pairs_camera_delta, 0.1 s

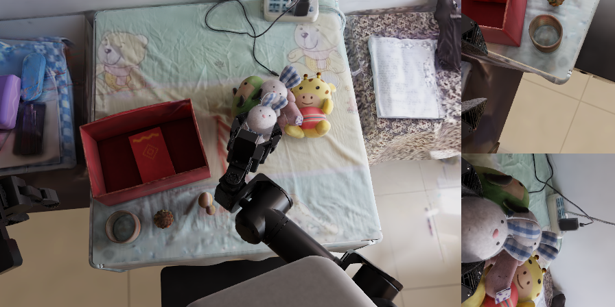R 85 -93 984, 35 -70 62, 92 37 -11, 70. L -401 121 778, -1 28 96, -91 40 -12, 55. Camera 992, 0 -28 -96

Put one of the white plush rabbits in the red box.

R: position x=+0 y=+0 z=+1 grip=-41 | L: position x=+0 y=+0 z=+0 rotation rx=+0.0 ry=-0.1 rz=+0.0 grip=+1
